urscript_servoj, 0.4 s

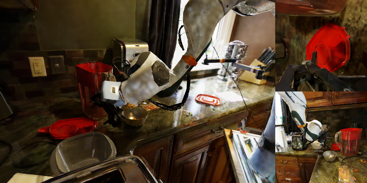R joints -8 19 23 -120 -107 154 21, 667 145 90, 73 -17 -66, -67 -1 -74, 76. Camera 343 594 413, 31 -87 -37, -94 -35 4
servoj([-0.1385, 0.3302, 0.3959, -2.1002, -1.8688, 2.6848, 0.3635])
rq_move(22)

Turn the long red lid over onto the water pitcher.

servoj([-0.1256, 0.4149, 0.3892, -2.0274, -1.9650, 2.6549, 0.4156])
rq_move(21)
